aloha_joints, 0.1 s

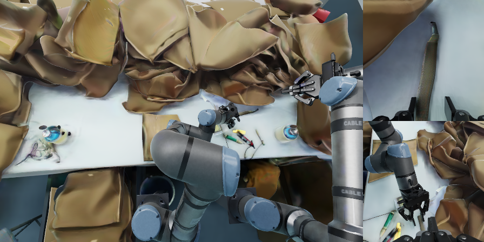R joints -107 -85 -96 -89 129 -103, 448 -329 392, 19 61 -77, 98 -13 14, 0. L joints -110 -126 -120 7 58 42, 475 -240 18, 21 -65 -73, -95 -31 0, 39. Camera 173 106 988, 29 -5 -96, -6 -100 3
[-1.925, -2.198, -2.099, 0.115, 1.011, 0.736, 0.44, -1.873, -1.485, -1.669, -1.558, 2.258, -1.797, 0.00]

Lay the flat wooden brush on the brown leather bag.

[-1.934, -2.193, -2.116, 0.132, 1.016, 0.727, 0.44, -1.873, -1.485, -1.669, -1.558, 2.258, -1.797, 0.00]
